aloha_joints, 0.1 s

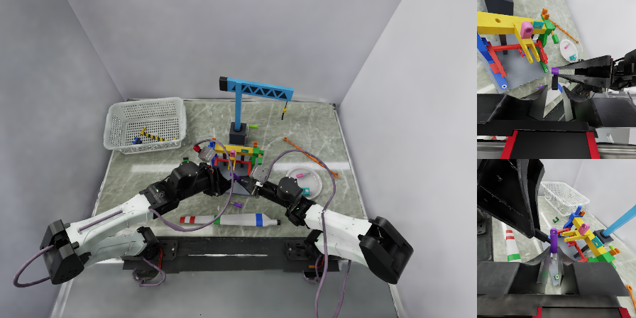R joints 46 61 18 39 -15 -13, 216 -28 177, 48 87 -8, 86 -45 21, 14. L joints -52 59 40 -7 1 -37, 193 22 199, 54 -73 -42, -48 -68 56, 35. Camera -150 -2 952, 50 -2 -86, 0 -100 2
[-0.902, 1.022, 0.700, -0.114, 0.022, -0.645, 0.40, 0.801, 1.066, 0.313, 0.677, -0.262, -0.231, 0.16]

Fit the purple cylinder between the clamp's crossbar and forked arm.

[-0.905, 1.063, 0.702, -0.065, 0.019, -0.624, 0.40, 0.801, 1.066, 0.313, 0.677, -0.262, -0.231, 0.00]
